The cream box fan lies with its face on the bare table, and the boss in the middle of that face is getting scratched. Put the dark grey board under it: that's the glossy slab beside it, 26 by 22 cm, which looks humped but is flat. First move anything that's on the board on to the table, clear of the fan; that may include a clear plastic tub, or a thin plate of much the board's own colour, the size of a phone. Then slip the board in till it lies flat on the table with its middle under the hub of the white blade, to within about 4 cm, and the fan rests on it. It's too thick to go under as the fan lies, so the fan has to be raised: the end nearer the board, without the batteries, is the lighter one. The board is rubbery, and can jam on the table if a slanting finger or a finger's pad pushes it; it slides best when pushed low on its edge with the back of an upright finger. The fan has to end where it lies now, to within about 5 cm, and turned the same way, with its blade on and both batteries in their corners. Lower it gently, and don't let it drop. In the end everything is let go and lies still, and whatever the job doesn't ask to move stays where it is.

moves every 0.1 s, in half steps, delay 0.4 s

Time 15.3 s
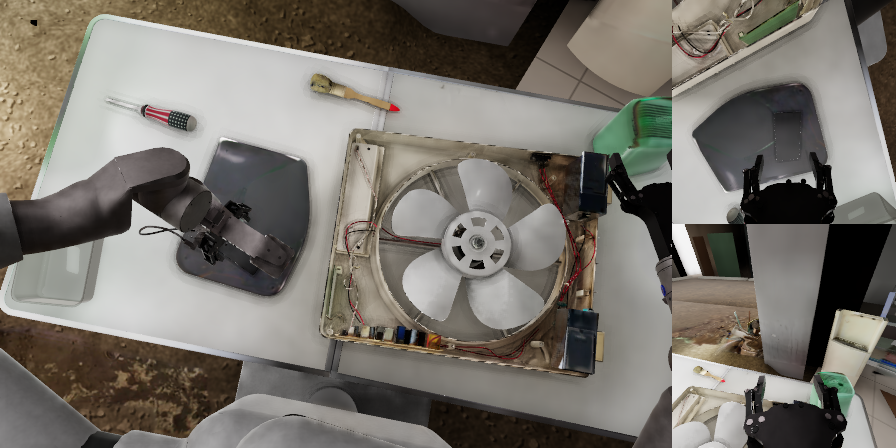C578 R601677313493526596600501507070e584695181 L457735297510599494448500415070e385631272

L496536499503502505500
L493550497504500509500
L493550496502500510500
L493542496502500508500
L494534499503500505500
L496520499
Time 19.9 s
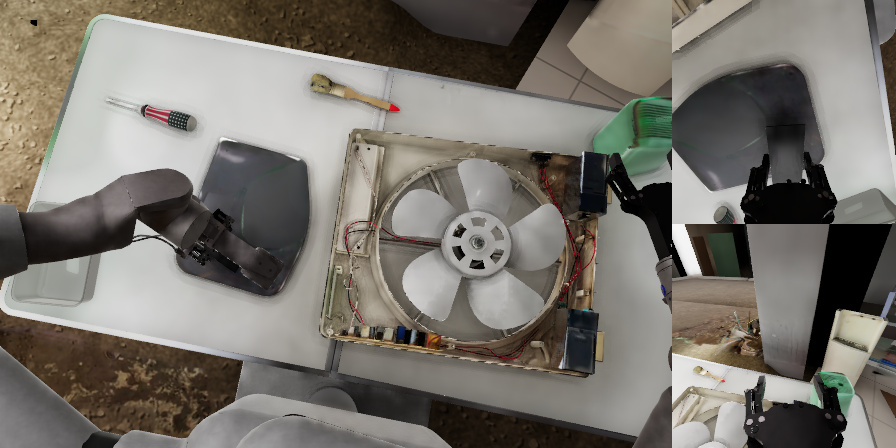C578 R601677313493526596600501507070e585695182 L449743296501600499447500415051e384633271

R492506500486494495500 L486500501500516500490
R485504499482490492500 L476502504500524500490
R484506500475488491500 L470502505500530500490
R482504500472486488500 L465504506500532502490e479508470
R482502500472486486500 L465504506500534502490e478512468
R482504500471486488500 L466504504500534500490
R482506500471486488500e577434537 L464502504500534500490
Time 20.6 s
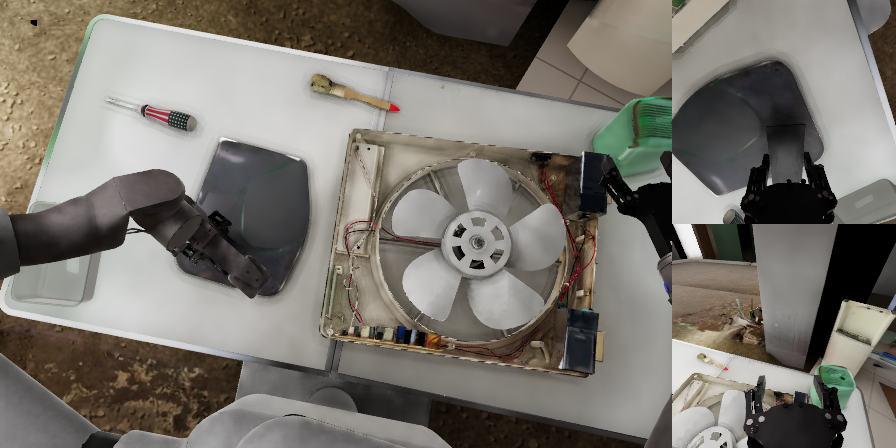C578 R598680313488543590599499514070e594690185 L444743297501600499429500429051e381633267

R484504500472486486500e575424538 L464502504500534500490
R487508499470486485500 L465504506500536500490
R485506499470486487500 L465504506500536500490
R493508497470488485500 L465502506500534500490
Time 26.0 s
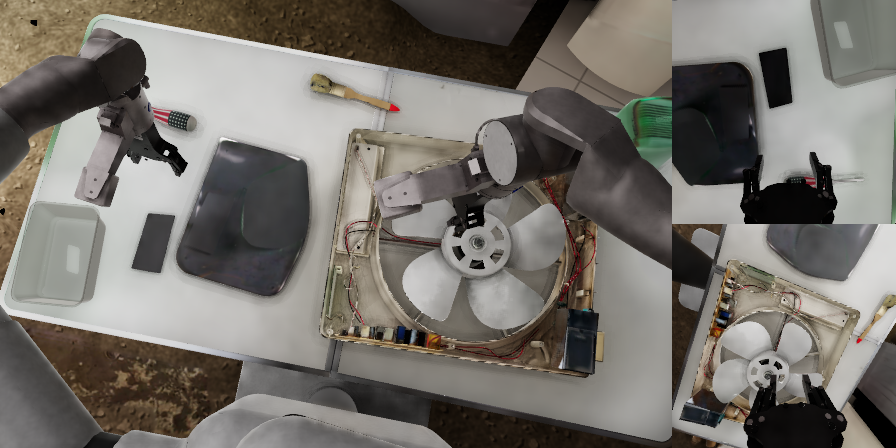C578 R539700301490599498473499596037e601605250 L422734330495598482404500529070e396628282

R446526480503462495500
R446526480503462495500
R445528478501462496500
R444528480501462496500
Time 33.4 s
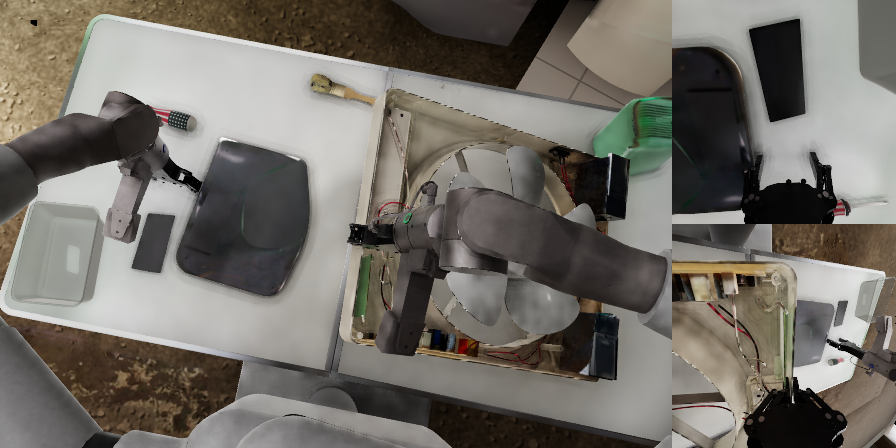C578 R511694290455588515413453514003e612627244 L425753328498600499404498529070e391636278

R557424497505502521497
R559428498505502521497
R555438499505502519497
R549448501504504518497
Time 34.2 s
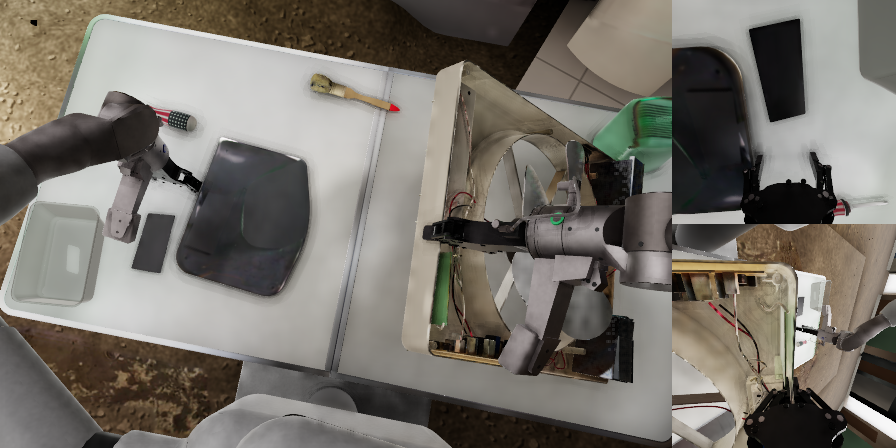C578 R530669286432571518429430511004e625629215 L425753328498600499404498529070e391636278

R503494503
R503494503
R501494504
R501496504
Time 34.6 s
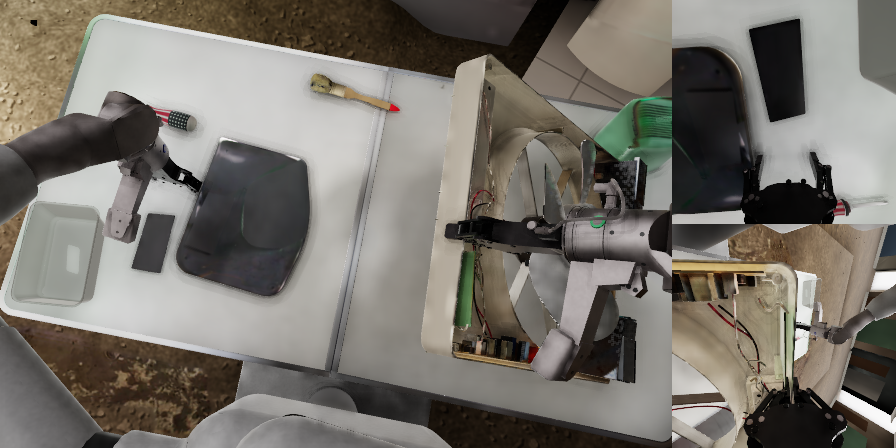C578 R534666286430568520432427511003e626630209 L425753328498600499404498529070e391636278

R501496504
R500496502
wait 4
L508502498
L516504498
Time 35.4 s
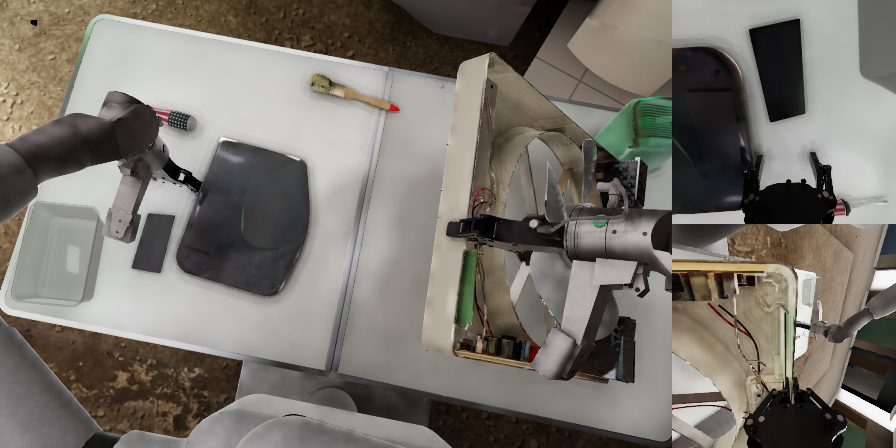C578 R534665287430568521432427511003e626630209 L425753328497600499404498529070e391636279

L514502499
L508500498
L511498493502498500500
L516496488
L526496481500498498500
L536498477
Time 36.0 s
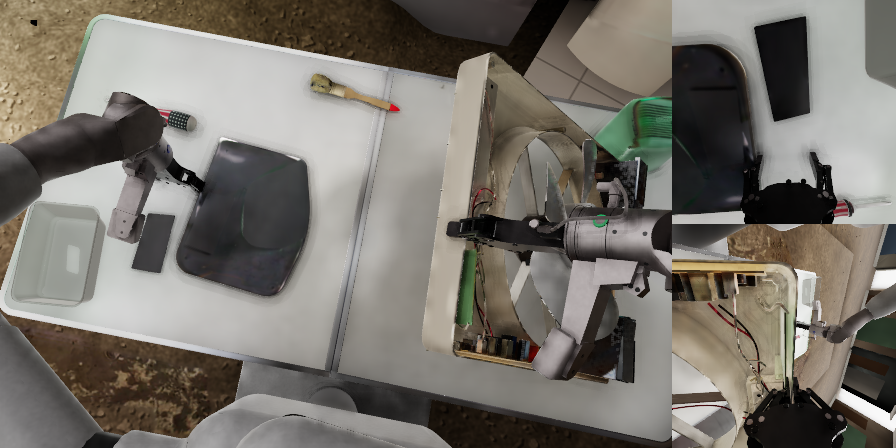C578 R534665287430568521432427511003e626630209 L426754328497600499404498529070e391637279

L546500470500498498500
L553500465499496496500
L573502452496496493500
L574504448495496495500
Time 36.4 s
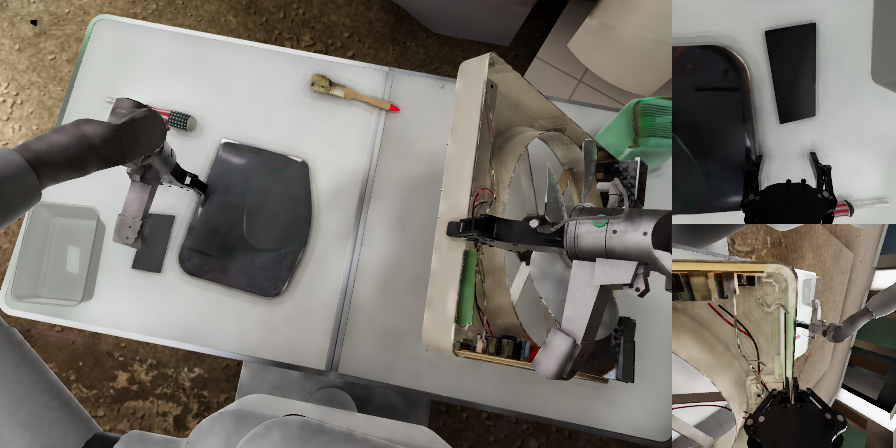C578 R534665287430568521432427511003e626630209 L428753325495600501403495525070e391636279

L564502458500494498500
L567500455500496498500
L567500455497496497500
L567502455497496497500
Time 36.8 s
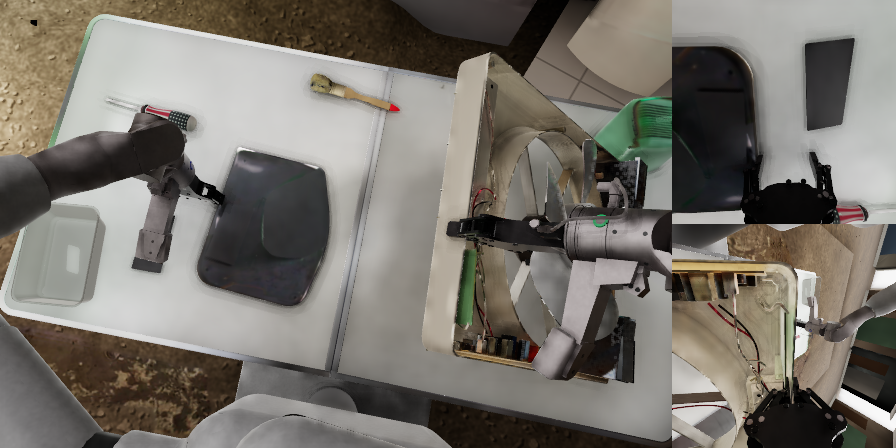C578 R534665287430568521432427511003e626630209 L439753318496600500402496520070e392637280

L565500460500496498500
L572502456497496495500e520520514
L583504450494496493500e525524517
L566502460498494499500
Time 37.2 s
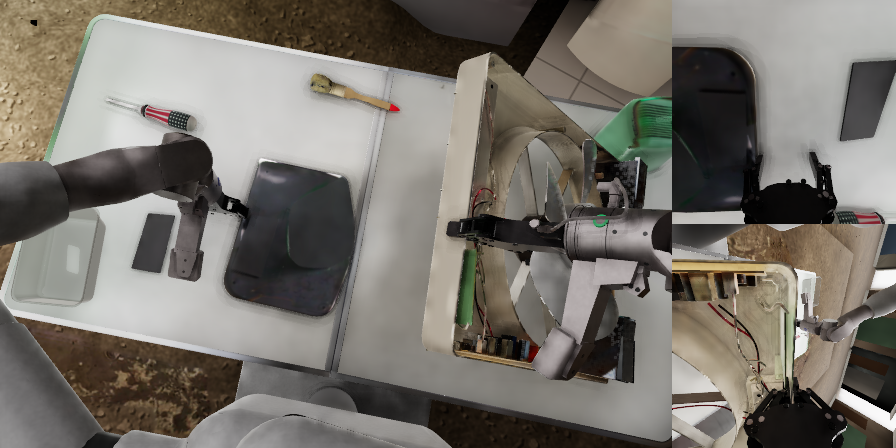C578 R534665287430568521432427511003e626630209 L448753313496600501401495515069e395638282

L573500460499496496500
L500500500500500500500
L500500500
hold
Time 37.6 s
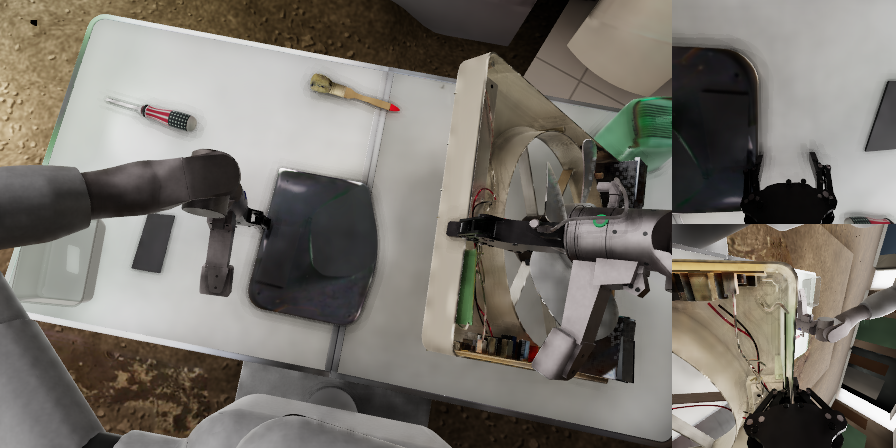C578 R534665287430568521432427511003e626630209 L458753307495600500400495508069e398640284

hold
hold
hold
hold
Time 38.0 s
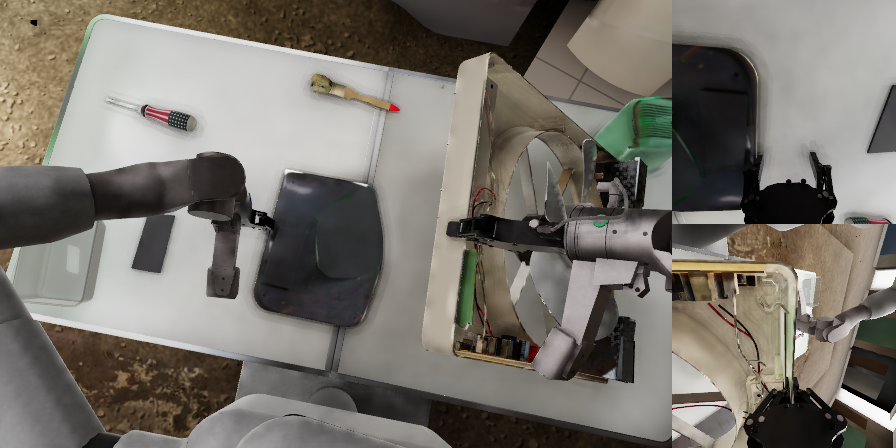C578 R534665287430568521432427511003e626630209 L457753307495600500400495508070e398641284

hold
L501500504500508500500
L500498508500514498500
L501500514499516496500
L502502518499516496500
L501502512500510498500
L506504507
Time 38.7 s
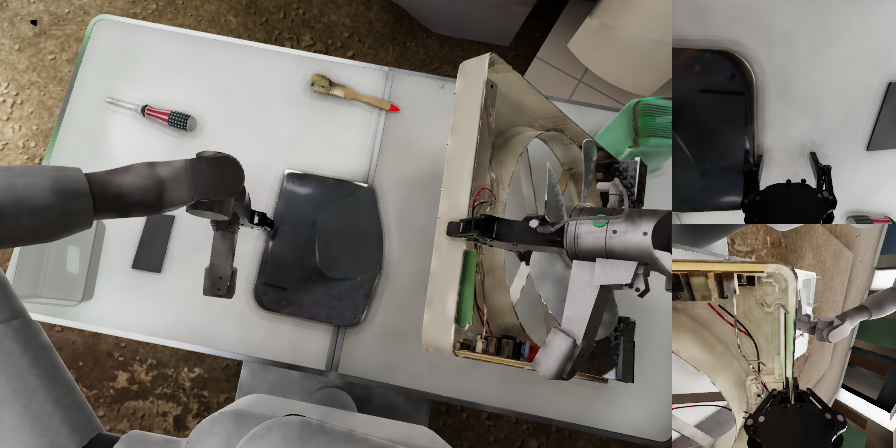C578 R534665287430568521432427511003e626630209 L458753307496600500401496514070e398640284

L509508504500504500500
L507506503
L502504500
hold
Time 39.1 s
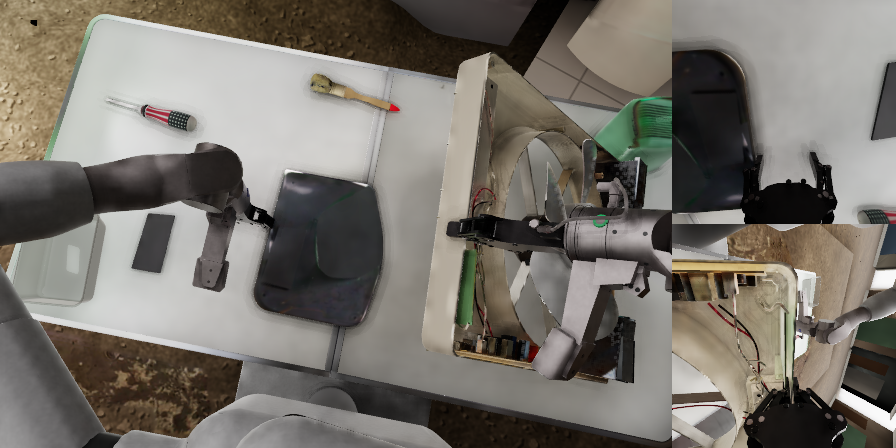C578 R534665287430568521432427511003e626630209 L458753310498600500402498522070e399640285

hold
hold
L507502496500496500500
L512502491
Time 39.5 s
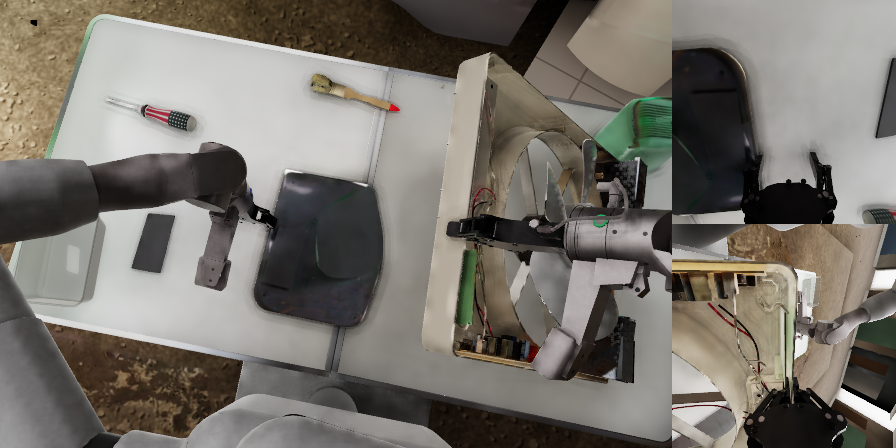C578 R534665287430568521432427511003e626630209 L459754310498600500403498522070e400640285

L524500480500494500500
L536500469498492499500
L552502459497490495500
L564502448497490495500
L555500454498488499500
L563500452497488497500
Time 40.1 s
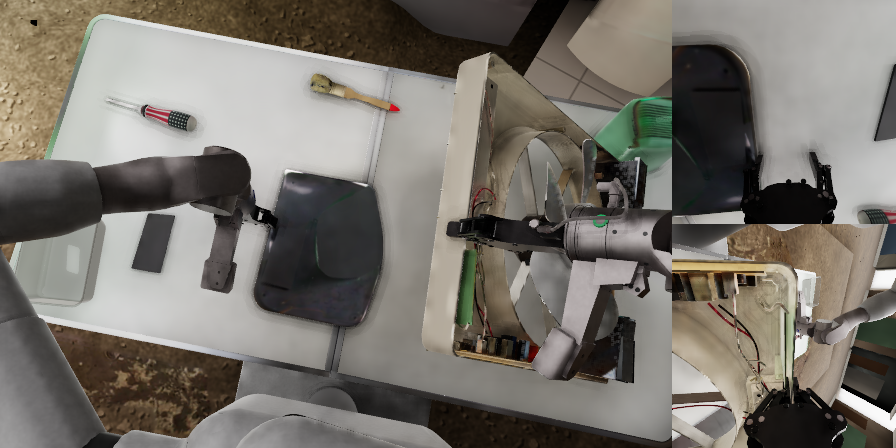C578 R534665287430568521432427511003e626630209 L459754309495600501402495517068e401641286

L568500449497488497500
L565500454500486498500
L569500455497488497500
L568498457497488497500
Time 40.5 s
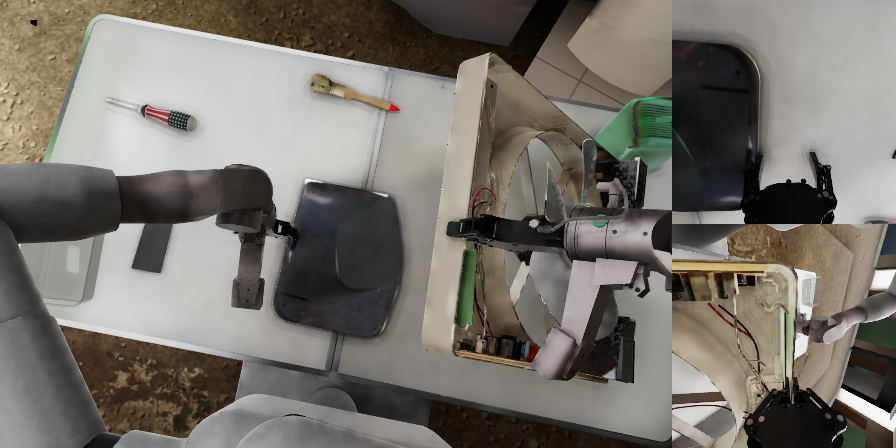C578 R534665287430568521432427511003e626630209 L471754300497600500400497507070e406644288

L567498463500486498500
L569498463500486498500
L572500464497486497500e561508516
L569500471500486498500e563504516
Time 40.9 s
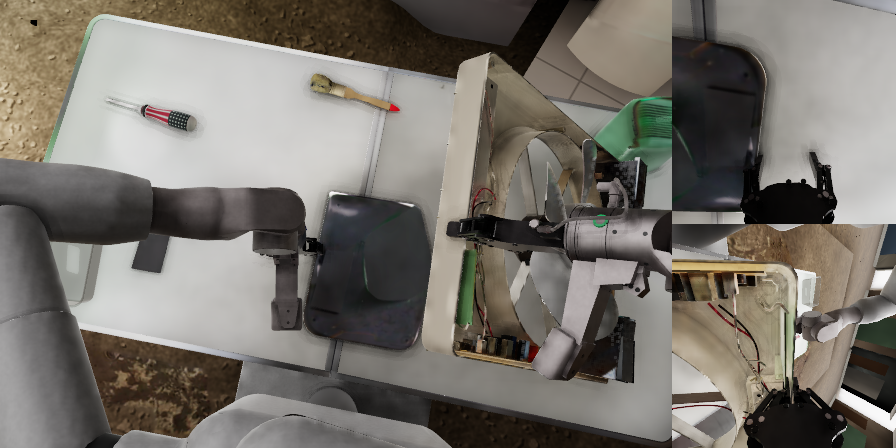C578 R534665287430568521432427511003e626630209 L484755292497600500400497494070e415649292

L567498478502488500500
L569496478500486498500
L575496476499486496500
L569498479500486498500e567502505
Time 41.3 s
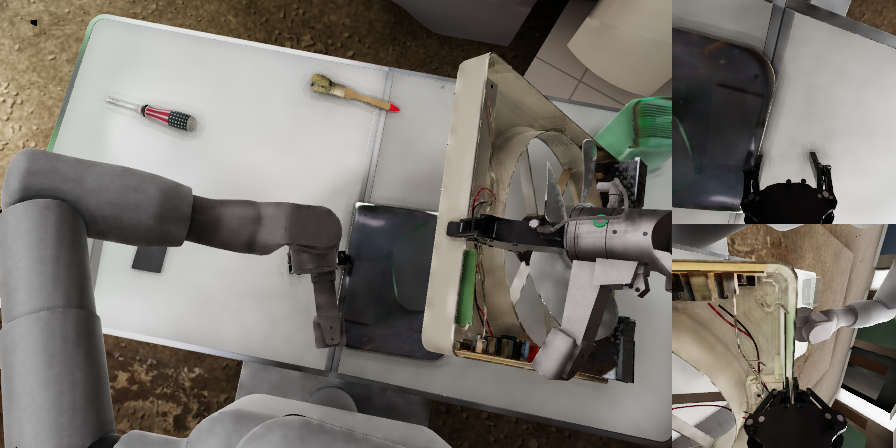C578 R534665287430568521432427511003e626630209 L497755286497600499402497482070e425652294

L500500500500500500500
L500500500500500500500
L492502502499492502500
L496500499
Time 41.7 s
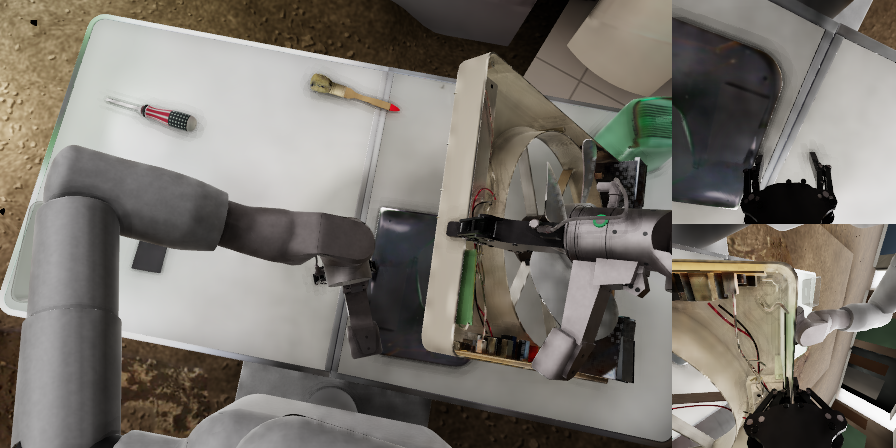C578 R534665287430568521432427511003e626630209 L504755283496600498404496473069e432653295

L496500501e496500501
hold
hold
hold
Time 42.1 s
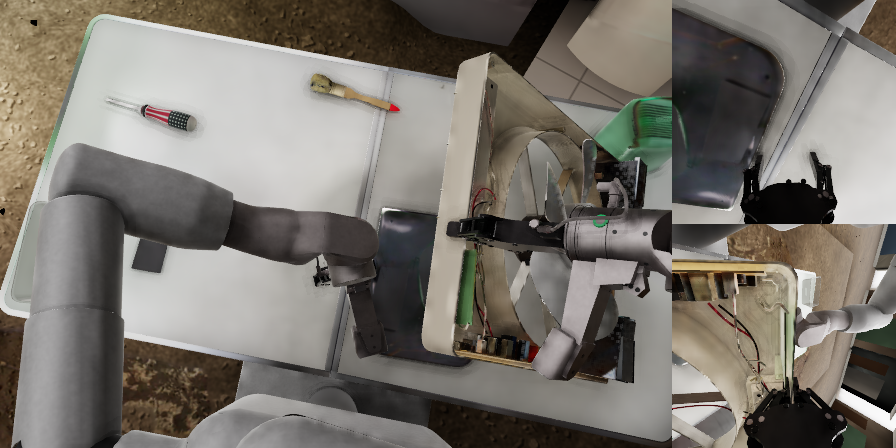C578 R534665287430568521432427511003e626630209 L502755284496600498404496473070e433653295

L500476498
L500454498
L492456500502516500500
L483472498501530498500e494444510
L474488494500536498500e496444509
L469494499502538500500
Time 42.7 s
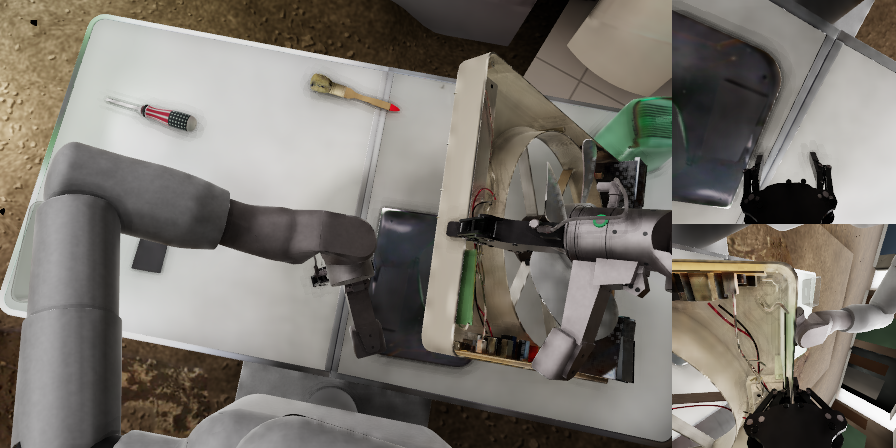C578 R534665287430568521432427511003e626630209 L502750283496600498403496475070e431649296

L470498495502536500500
L471500492502536500500
L484512493500524500500
L495520495500512500500
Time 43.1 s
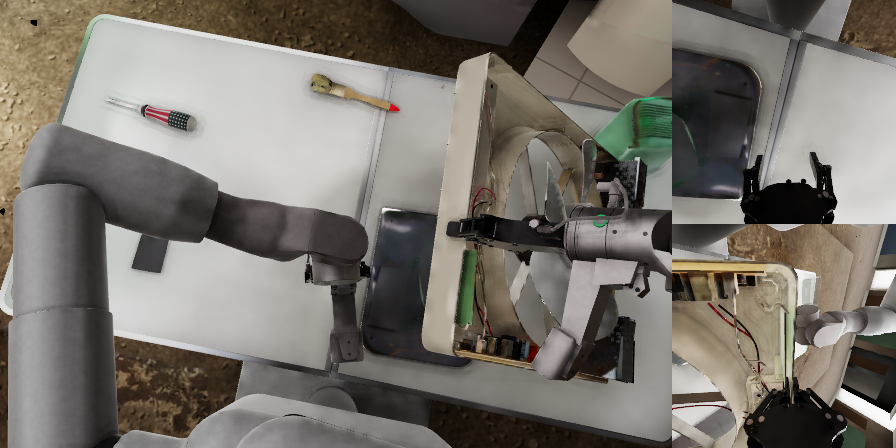C578 R534665287430568521432427511003e626630209 L498747282497600499400497501070e429642297

L500522498500506500500e515500503
L500518498e513498503
L500514502
L502514501
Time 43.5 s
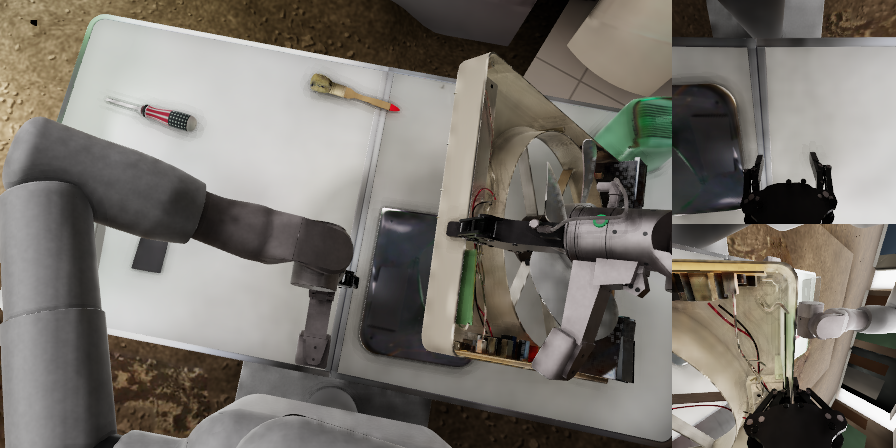C578 R534665287430568521432427511003e626630209 L495749281498600500401498516070e429640297

L502516500
L502516501
L502514501
L500508502
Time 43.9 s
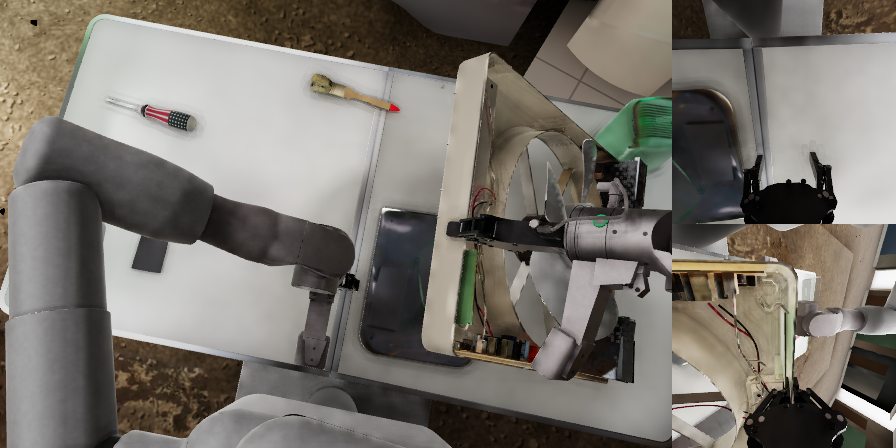C578 R534665287430568521432427511003e626630209 L495753280498600499401498517070e431641297

hold
hold
hold
L502502501
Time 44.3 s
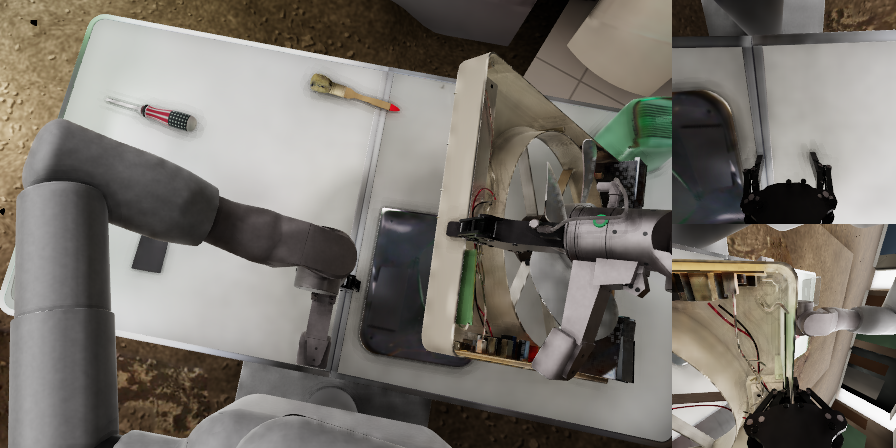C578 R534665287430568521433427511003e626630209 L496754280498600499401498517070e432642297

L504502499
L512500497
L519496495500496500500
L529496491500492500500
L535498490500490498500
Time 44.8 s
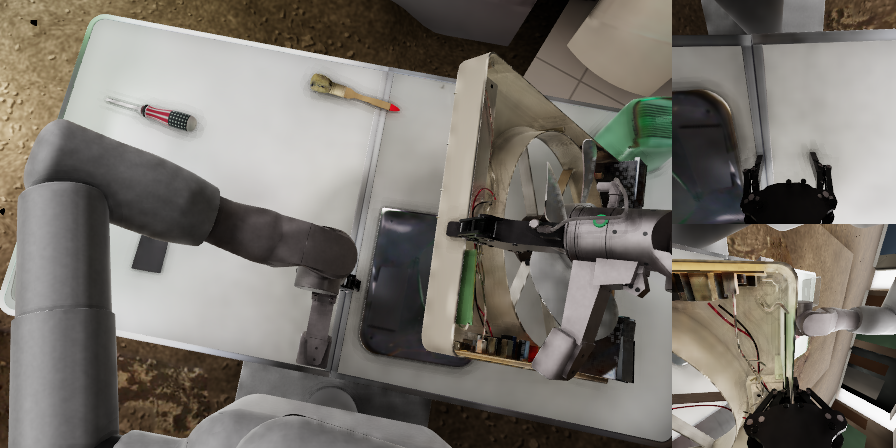C578 R534665287430568521433427511003e626630209 L496755280498600499401498517070e433642297

L544498487500490498500
L551498488500488500500
L554498487500486500500
L569500488501488494500
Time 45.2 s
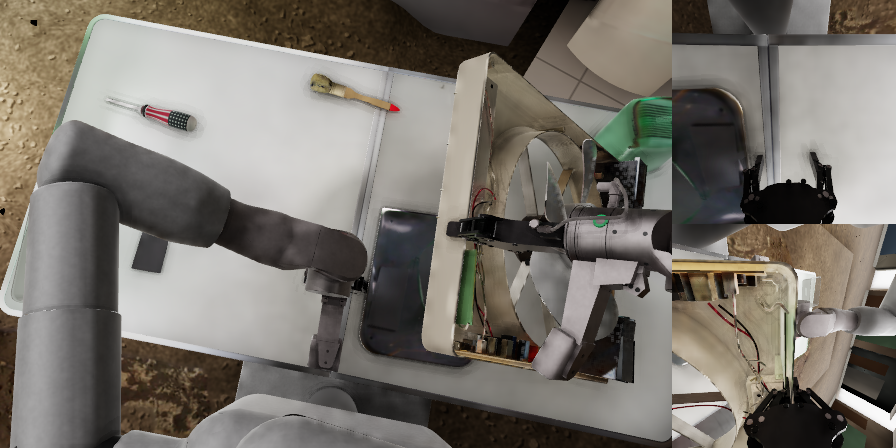C578 R534665287430568521433427511003e626630209 L501754279498600499401498512070e436644297

L557500489499490496500
L500500500500500500500
L500500500500500500500
L502504500
